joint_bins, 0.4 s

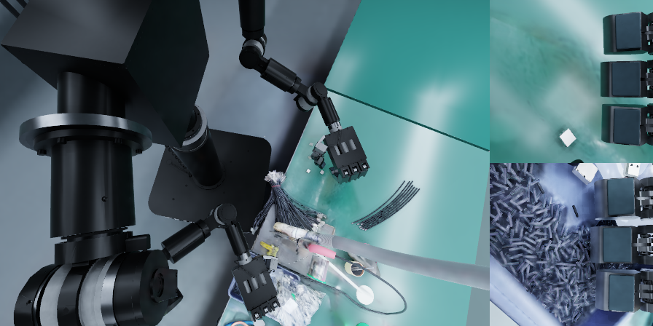R joints 92 -75 -125 -67 113 -101 -74, 343 -446 10, -10 4 -99, 7 100 4, 19, tips -111 -69 128, -94 -93 123, -70 -111 124, -48 -129 116. L joints -99 -95 -107 59 -81 -50 -58, 522 -3 67, 0 12 -99, 92 -38 -5, 24, tips -112 69 128, -96 97 125, -74 117 126, -51 134 117. Torso joints 42. Base. Camera 254 -320 920, -6 31 -95, 98 19 0

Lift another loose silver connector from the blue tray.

127 129 129 128 130 130 133 42 128 128 128 128 128 127 128 128 127 128 128 128 128 128 128 128 128 128 128 52 128 128 128 128 128 128 128 128 128 128 128 128 128 128 128 128
